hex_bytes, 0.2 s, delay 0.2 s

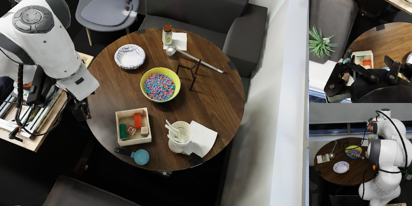R -210 599 283, 3 100 -4, -3 4 100, 88. Camera 817, 0 90 44, 100 -1 0

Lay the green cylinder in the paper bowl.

7627B49947F88047E0000
